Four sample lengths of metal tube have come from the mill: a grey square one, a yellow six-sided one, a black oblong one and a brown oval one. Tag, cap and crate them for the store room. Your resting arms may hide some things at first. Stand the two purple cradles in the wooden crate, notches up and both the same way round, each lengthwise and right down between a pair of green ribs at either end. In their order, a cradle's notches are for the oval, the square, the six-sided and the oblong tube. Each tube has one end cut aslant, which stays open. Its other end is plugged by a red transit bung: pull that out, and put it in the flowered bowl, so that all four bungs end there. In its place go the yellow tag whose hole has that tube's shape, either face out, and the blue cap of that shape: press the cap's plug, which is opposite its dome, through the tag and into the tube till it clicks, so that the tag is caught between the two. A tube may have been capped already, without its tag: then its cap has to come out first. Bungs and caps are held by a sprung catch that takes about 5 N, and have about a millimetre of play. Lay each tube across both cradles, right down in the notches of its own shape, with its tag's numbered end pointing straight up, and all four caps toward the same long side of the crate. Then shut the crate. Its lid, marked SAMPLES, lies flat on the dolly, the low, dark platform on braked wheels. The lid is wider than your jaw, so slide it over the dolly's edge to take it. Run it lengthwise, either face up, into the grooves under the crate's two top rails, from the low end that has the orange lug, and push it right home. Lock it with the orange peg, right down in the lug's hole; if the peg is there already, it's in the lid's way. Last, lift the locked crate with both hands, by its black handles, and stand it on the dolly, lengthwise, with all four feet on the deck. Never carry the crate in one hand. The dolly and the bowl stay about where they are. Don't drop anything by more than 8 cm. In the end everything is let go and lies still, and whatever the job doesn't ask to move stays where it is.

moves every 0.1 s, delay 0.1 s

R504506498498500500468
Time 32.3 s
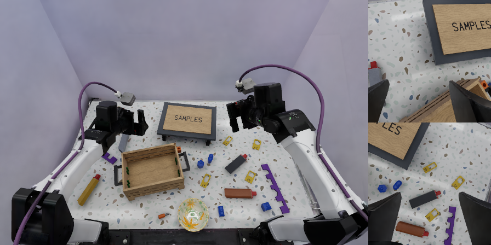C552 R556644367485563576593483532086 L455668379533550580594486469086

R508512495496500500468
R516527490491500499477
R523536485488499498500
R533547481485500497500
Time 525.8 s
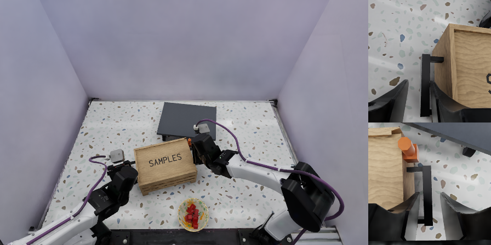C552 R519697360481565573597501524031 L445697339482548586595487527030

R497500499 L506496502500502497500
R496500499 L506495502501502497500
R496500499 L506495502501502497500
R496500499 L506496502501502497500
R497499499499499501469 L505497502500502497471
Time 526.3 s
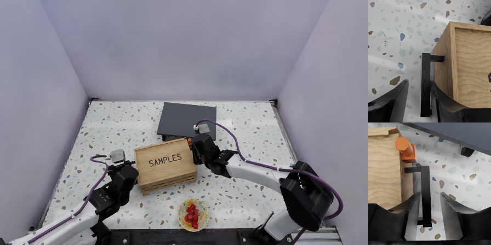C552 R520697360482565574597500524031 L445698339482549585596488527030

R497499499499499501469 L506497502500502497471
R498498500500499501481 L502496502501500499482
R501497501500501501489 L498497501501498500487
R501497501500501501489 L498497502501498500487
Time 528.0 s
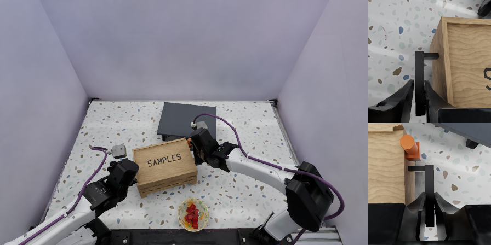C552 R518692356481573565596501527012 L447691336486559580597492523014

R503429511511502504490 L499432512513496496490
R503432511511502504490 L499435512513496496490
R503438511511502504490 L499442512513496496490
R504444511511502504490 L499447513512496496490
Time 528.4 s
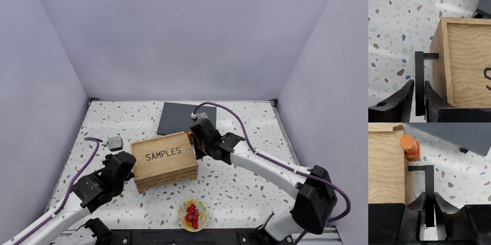C552 R518679357481574565596501527012 L447679336486559580597492523014

R503450510511502504490 L500454513512496496490
R503455510511502504490 L500458513512496496490
R503460511512502504490 L500464513513496495490
R503463512512502504490 L500468513513496495490
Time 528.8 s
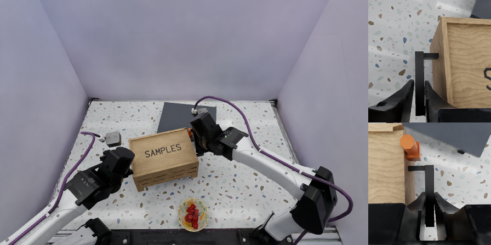C552 R518674356481574565596501527012 L447673336486559580597492523014

R503465512512502504490 L500469513513496495490
R503465512512502504490 L500470513513496495490
R503465512512502504490 L500470513513496495490
R503466512512502504490 L500470513513496495490
R502467511512502504490 L500472512512496495490
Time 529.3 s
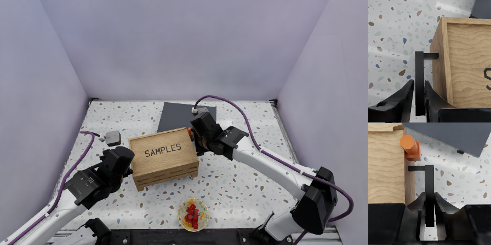C552 R518673356481573565596501527012 L447672336486558580597492523014

R502472510510501503490 L500477511511496495490
R500480509508501502490 L499483509509496495490
R498489508505501502490 L498490507507495497490
R497497505503501502490 L498495504504496498490
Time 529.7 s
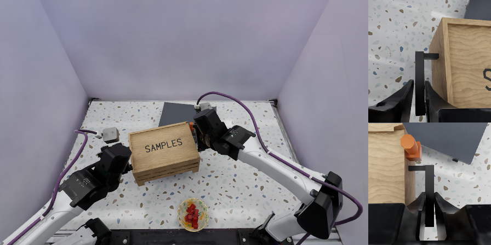C552 R519666358480568571596500527012 L447666338487552584597488522015

R498501503 L499499503502497499490
R499502502
R500503501 L500502500
R500504500 L500503500
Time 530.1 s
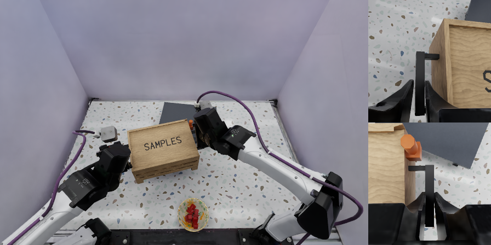C552 R518664359479566573596500527012 L447664339485549586596487524015

R501504500 L501504499
R501504500 L501504499
R502504502 L502504503
R504504504499502500490 L503504507499501500490
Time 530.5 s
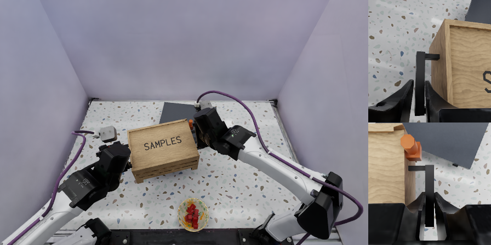C552 R518664359479565573596500527012 L447664339485549586596486525015

R507504509499503500490 L506504515499503500490
R510504514499504500490 L509503523499505500490
R514504520499506500490 L513503534499507500490
R516504526499506500490 L514502541499508501490
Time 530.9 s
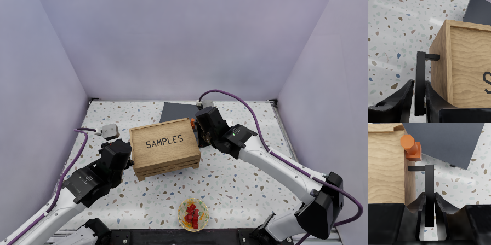C552 R520664361481565573597500524012 L448665343487549586596485524015

R517504530498507500490 L515500545499509502490
R516502532499506501490 L515497548500509502490
R512498528499505501490 L511495542501509502490
R512497528500505501490 L511493543502509502490
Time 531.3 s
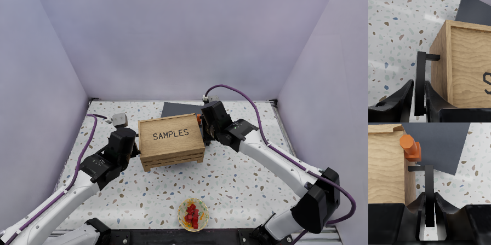C552 R527666369488566574599500516012 L454667355492551585597484518015

R511497528500505501490 L511493544502509502490
R511498527499505501490 L511493542501509502490
R512498528499505501490 L512495544501509502490
R511498529499505501490 L512495545502510502490
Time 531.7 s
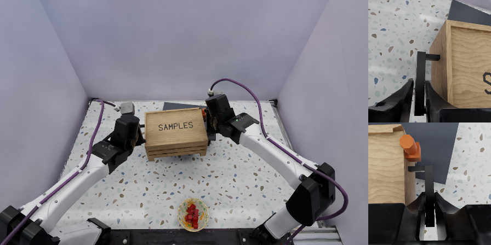C552 R532665376493566575600499510012 L458666367498551586598484512015

R510499526499504502490 L511495541502509502490
R511499526499505502490 L512495543502510502490
R512500526499505502490 L513495544502510502490
R509499526499505502490 L511494542502510502490
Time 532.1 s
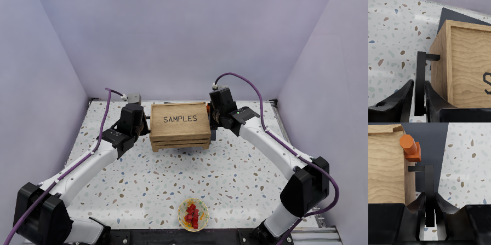C552 R536665384498565576600499504012 L462667379503551586598484507015

R509499527499505502490 L511495544502510502490
R509499527499505502490 L511495544502510501490
R509499524499505502490 L511495541502510502490
R510501524499505502490 L513496543502511501490
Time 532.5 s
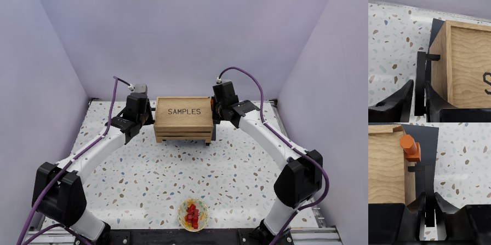C552 R541665392502565576600499498012 L467667392508551585599484501015

R510502524498506502490 L513498543502511501490
R506501518498504502490 L509497533502509501490
R504504517498504503490 L507500530502509501490
R503507514498503503490 L506502526501509502490
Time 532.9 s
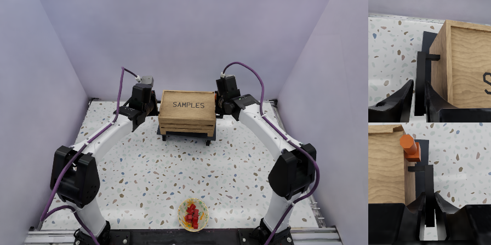C552 R545666399507565576600498492012 L471667403513551585598483495015

R501506511498503503490 L504500522502508502490
R500509510498503503490 L503503520502508502490
R497511508499502503490 L500505516502507502490
R496513507499501503490 L499506514503506502490
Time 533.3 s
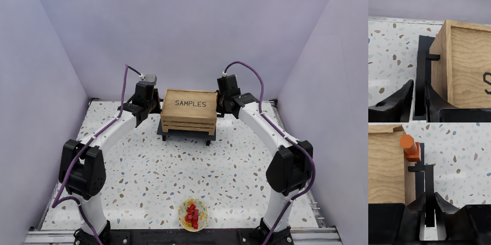C552 R547668402509566575599498490012 L474670408515552584598483492015

R496514507500501503490 L499507513503506502490
R495513505500501504490 L498505510503505502490
R494515504500500504490 L497506508503505502490
R494516503499500504490 L496508506502505502490
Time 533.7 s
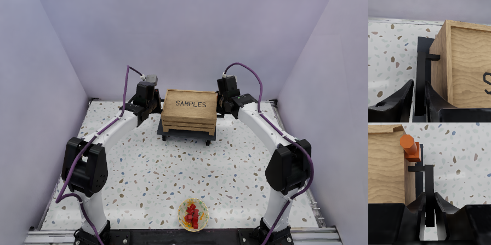C552 R548670403510565575599498489012 L474672410516551584598483491015

R494515502499500504490 L496508505502505502490
R494515501499500503490 L496509504502505501490
R494516501499500503490 L496511503502505501490
R494516500498500503490 L497511503502505501490
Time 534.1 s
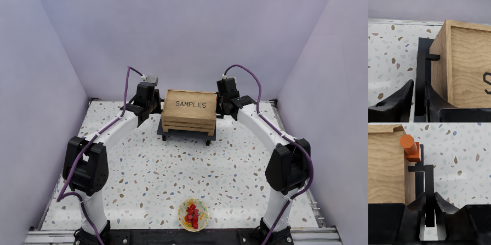C552 R548672404510565576599498488012 L474673411516551584598484491015

R494514500498500503490 L497510502501505501490
R495513500498500503490 L497509502501505501490
R495513499498500503490 L497510502501505501490
R495513499498500503490 L497510502501505501490
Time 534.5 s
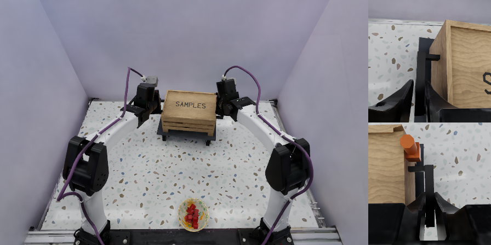C552 R548673404510564576599499488012 L474674411516551585598484491015

R495513499497500503490 L498510501501505501490
R495512498497500503490 L498510501500505501490
R495512498497500503490 L498510501500505501490
R495512498497500502490 L498510500500505501490
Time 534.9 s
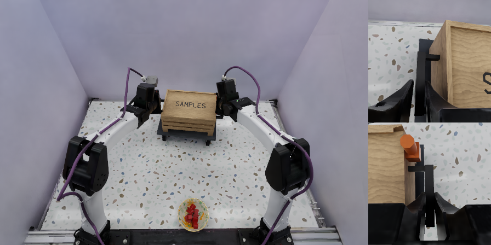C552 R548673404510564576599499488012 L474674412516549585598484490015

R495511498497499502490 L498510499499504501490
R496509499498499502490 L498510497497503501490
R497509499 L498510496496502501490
R497508499 L498510495496502502490
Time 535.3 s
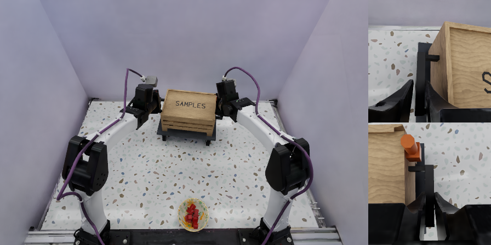C552 R547674404510565576599500487012 L474674413519546587598484487015

R497508499 L498510495496501502490
R497508499 L498510495496501502490
R497508499 L498510495496501502490
R498508499 L498510495496501502490
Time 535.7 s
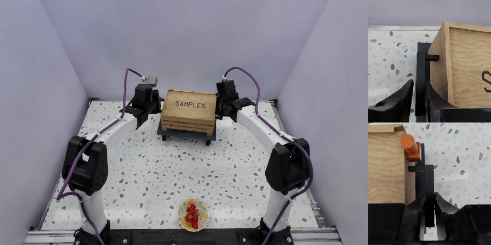C552 R547674404510564576599500487012 L474674413520546586598483487016

R498508499 L498509495496501502490
R498507498 L498509495496500502490
R498508498 L499509495496500502490
R498508498 L499509495496500502490
R498508498 L498509495496500502490
R498507498 L499509495496500502490
R498507498 L499509495496500502490
R498507498 L499509495496500502490
R498508498 L499509495496500501490
R498508498 L499508496496500501490
R498507498 L499508496497500501490
R498508498497499500517 L499508496497500501514
R498508498497499500517 L499508496497500501514
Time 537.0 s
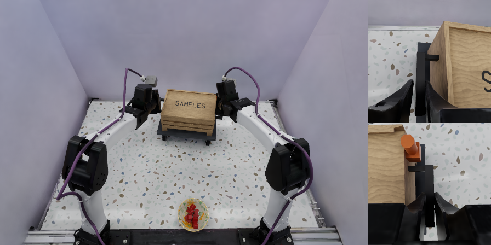C552 R547674404510564576599501487012 L474674413520546586598483486016

R498507498497499500515 L499508496497500501513
R499511494495498497500 L504504497
R500513491494497495500 L505504497
R500512491494497495500 L504504497
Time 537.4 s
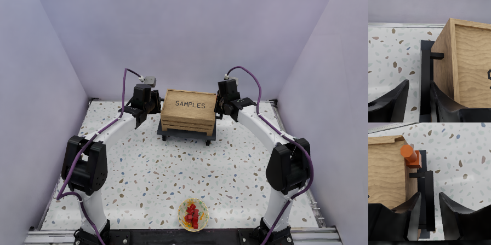C552 R548672406509562578599505485027 L472675413519548585598484488029

R500512492494497495500 L504504497
R501509491494498495500 L504501497499501501500
R501505490494498495500 L504499497
R501495490495498496500 L502491498499501502500
R500484492497499497500 L503483498
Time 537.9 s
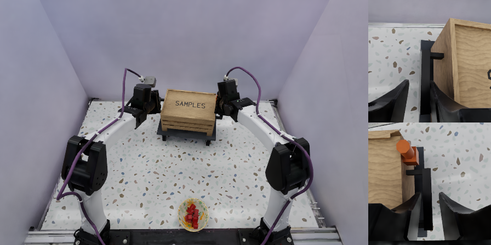C552 R548674405510564576599502485027 L472675413519548585598484488029

R500467489501499499500 L502470494501502501500
R501452487506499500500 L501458491505502500500
R506440476512499503500 L498444481511502498500
R511427466518500505500 L495430471517503496500
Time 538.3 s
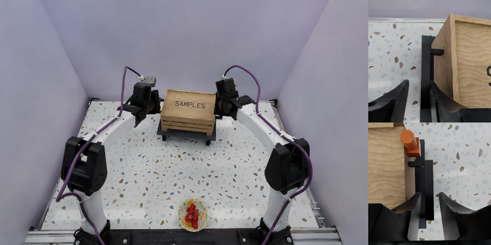C552 R547672402509567574599500488027 L471674410518553583598485488029

R513432471518501505500 L497435478518502496500
R513443476517501504500 L498441482518502495500
R511462484514501503500 L500452490517502496500
R512483482509501501500 L502465489514502496500
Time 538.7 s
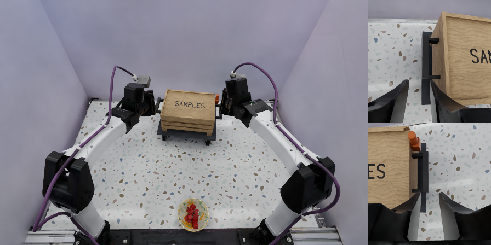C552 R549657392505558581599506489027 L468664399519549585598485487029

R512484483508501501500 L503463492515502496500
R510475487510502502500 L505456497517502495500
R508471490510502502500 L506454500518503494500
R508473492509502502500 L507455502517503494500
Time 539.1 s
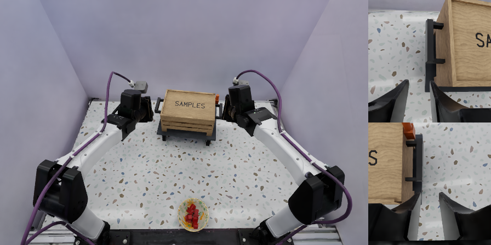C552 R551659386505558581599506490027 L466666393518550585598485488029

R509478492508502501500 L508457504516503495500
R510482492507502501500 L508458504516503495500
R510482491507502501500 L508460503516503495500
R509480493507502501500 L508461503515503495500
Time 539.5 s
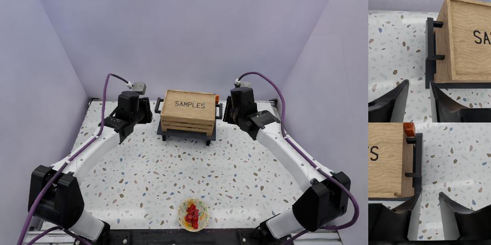C552 R551658383504557582599506491027 L465665390518549585598485488029

R508479496507502501500 L509459507515503495500
R507479499507502501500 L510458510516503495500
R507481500507502501500 L511460511515503495500
R507481500507502501500 L511460511515503495500
